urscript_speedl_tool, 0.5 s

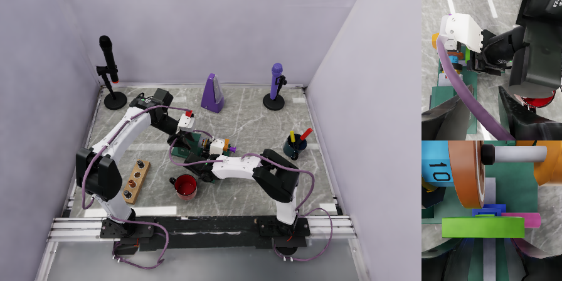R 37 938 432, 19 66 73, 97 0 -25, 40. L -49 754 433, 83 51 -22, -25 -1 -97, 35. Camera 978, 3 86 51, 100 -3 0

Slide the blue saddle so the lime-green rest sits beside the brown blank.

speedl(in_tool([0.007, 0.002, -0.041, 0.00, 0.00, 0.00]), a=5) # right
rq_move(76) # right
speedl(in_tool([0.000, 0.000, 0.000, 0.00, 0.00, 0.00]), a=5) # left
rq_move(153) # left
